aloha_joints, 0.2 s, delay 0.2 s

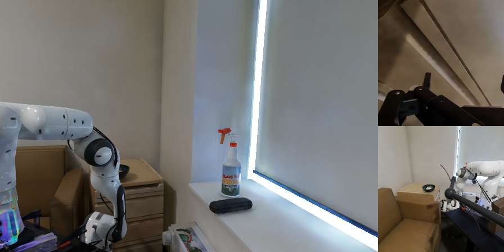R joints -13 96 14 -84 146 107 -74, 630 129 -198, 91 37 -16, 31 -40 86, 90. Camera -379 -817 498, 89 45 -11, 46 -89 3
[-0.223, 1.676, 0.237, -1.474, 2.551, 1.866, -1.297, 1.00]

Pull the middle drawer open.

[-0.209, 1.704, 0.255, -1.427, 2.571, 1.865, -1.294, 1.00]
